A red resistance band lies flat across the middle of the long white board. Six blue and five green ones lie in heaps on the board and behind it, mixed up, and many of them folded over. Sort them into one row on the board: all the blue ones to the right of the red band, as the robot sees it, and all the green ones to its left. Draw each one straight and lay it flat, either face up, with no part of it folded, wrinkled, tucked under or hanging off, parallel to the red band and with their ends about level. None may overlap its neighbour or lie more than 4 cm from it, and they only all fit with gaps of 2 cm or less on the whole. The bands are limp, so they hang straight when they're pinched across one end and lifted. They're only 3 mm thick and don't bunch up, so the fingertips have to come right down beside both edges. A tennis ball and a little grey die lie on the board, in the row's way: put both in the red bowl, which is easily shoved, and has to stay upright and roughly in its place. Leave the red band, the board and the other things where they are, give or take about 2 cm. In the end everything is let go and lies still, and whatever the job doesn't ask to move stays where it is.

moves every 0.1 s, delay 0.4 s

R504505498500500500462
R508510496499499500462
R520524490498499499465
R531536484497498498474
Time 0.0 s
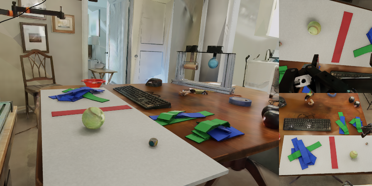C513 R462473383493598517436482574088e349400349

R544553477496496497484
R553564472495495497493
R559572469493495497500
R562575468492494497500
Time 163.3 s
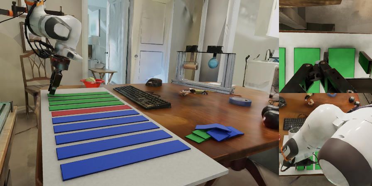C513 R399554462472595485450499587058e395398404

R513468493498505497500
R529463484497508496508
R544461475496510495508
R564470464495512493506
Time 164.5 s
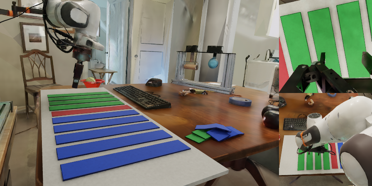C513 R434543448481598489471505596066e396393391

R599504460494515493500
R600506460495515493500
R601507459495515493500
R601507458495514493500
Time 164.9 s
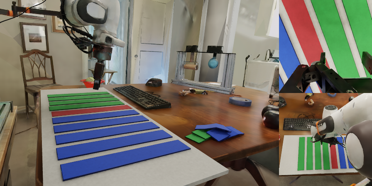C513 R461541436487599490487508599066e402394389

R602507458495514493500
R602508459496514493500
R601508459497514493500
R601509460498514494500
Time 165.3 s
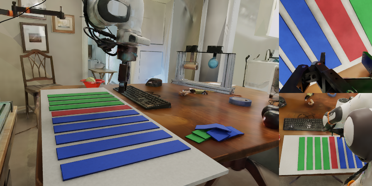C513 R488540424493599491505510599066e411398391

R601509460498514494500
R593515463499513496500
R584520466499511497500
R565531474499509499500
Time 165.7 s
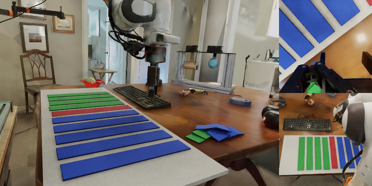C513 R517540412501599489521510597066e423405394

R549540481499506501500
R530547490499504502500
R517550495499502503500
R510543499
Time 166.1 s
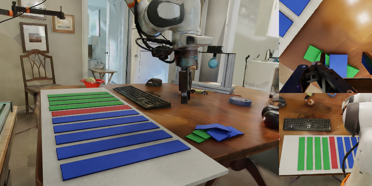C513 R543542401508599490535507593066e436416396

R508535499
R508523499
R507515498
R507509497
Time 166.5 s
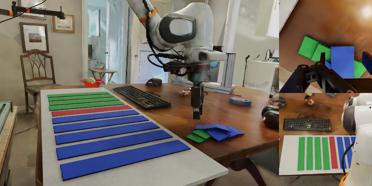C513 R551553398507599488539509592066e444427398

R506506497
R505506497
R504506497
R503507498
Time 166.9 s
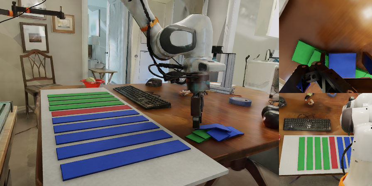C513 R551559398507599487538509592066e447431399

R502506497
R501504498
R500502499
hold
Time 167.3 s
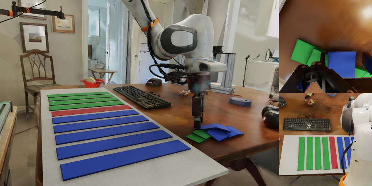C513 R552560398507599488539509592066e447432398

hold
R498499500
R498499500
R498499499
